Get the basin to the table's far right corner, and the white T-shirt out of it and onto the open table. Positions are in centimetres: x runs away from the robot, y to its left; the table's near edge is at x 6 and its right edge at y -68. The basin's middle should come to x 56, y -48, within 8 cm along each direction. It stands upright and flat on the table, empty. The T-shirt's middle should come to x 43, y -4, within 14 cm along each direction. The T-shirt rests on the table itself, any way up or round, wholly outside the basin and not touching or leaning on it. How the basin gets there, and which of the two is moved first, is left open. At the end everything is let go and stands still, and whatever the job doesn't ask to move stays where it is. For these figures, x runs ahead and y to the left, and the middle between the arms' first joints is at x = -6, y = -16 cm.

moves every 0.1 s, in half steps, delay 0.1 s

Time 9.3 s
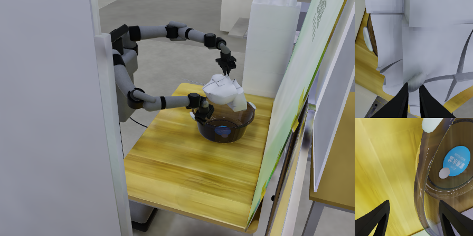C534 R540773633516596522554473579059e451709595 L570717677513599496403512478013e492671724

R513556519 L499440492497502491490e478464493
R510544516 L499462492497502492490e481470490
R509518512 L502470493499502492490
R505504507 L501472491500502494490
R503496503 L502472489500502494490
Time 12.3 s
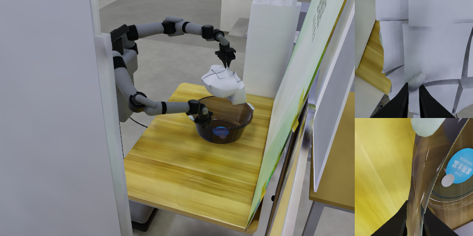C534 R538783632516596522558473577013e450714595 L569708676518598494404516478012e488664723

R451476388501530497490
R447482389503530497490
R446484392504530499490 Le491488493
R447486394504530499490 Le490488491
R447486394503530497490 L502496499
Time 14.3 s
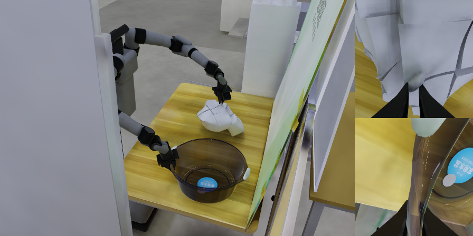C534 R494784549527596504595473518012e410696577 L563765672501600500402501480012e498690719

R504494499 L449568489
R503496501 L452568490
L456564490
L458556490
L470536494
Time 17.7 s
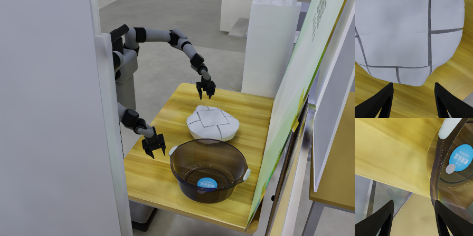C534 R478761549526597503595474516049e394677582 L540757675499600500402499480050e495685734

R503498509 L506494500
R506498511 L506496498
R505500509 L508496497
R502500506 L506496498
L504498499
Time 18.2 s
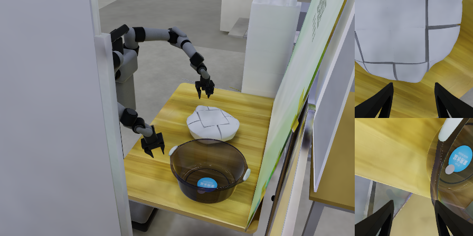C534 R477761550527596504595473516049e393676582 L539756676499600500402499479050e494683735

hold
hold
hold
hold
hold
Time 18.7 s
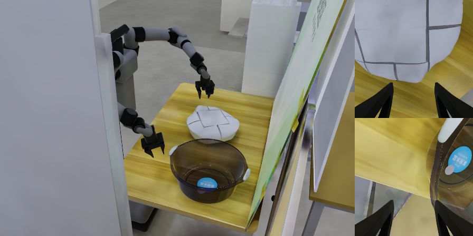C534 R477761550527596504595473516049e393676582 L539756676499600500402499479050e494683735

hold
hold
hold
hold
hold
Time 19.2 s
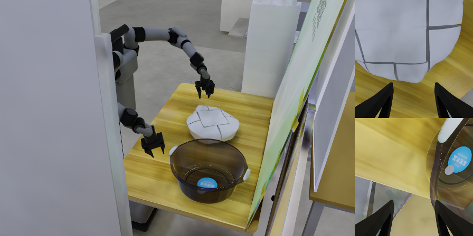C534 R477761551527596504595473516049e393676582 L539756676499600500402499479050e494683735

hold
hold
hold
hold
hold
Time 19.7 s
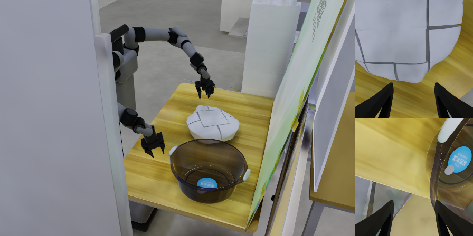C534 R477761551527596504595473516049e393676582 L539756676499600500402499479050e494683735

done
